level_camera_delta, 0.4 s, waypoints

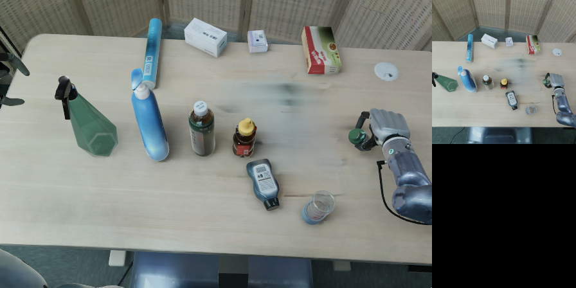R 373 775 423, -59 79 18, 16 -11 98, 41, tips -42 89 115, -60 126 132, -60 81 85, -71 68 75, -75 71 47. L -420 590 446, 69 71 12, -4 -14 99, 59, tips -10 83 127, 3 134 140, 8 93 80, 28 73 79, 50 83 86. Camera 848, 0 89 46, 100 0 0

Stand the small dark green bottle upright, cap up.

R504500493499518530459t500500500 L500500500500500500506t500502498i500499500m500500500
